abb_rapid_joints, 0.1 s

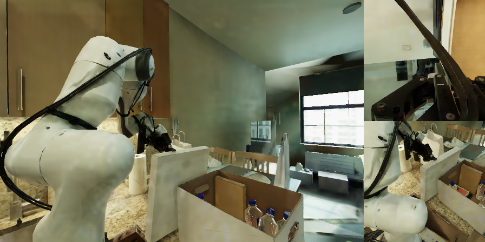R joints 21 21 18 -111 -44 62 64, 401 77 412, -24 -94 -23, 6 23 -97, 6. Camera -105 -348 547, 81 59 0, 59 -81 -2
MoveAbsJ [21.2,20.9,18.3,-110.9,-44.3,62.0,64.1], vmax, fine, tool0;
g_MoveTo 6.3;

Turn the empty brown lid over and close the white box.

MoveAbsJ [21.0,20.4,18.0,-113.0,-45.1,61.6,64.3], vmax, fine, tool0;
g_MoveTo 0.2;
